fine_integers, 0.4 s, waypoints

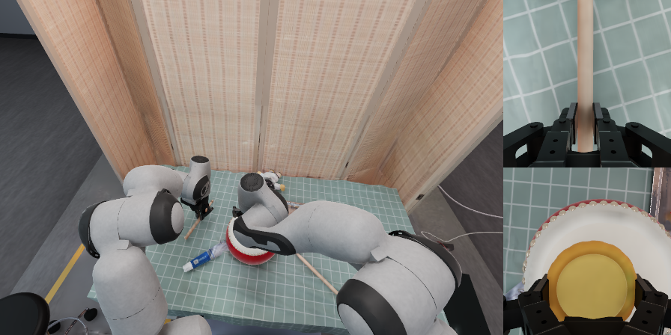R 465 52 193, 21 0 -98, -1 -100 0, 68. L 543 290 60, -20 8 -98, 38 93 0, 14. Camera -51 50 1059, 68 1 -73, 5 -100 4
46535,5211,19345,31208,-76,3292,6810,54255,28950,5951,-5615,-28785,-598,1364

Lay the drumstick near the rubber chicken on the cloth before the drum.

46498,4285,16592,31223,-91,3325,5000,54318,28994,6265,-5632,-28801,-645,0
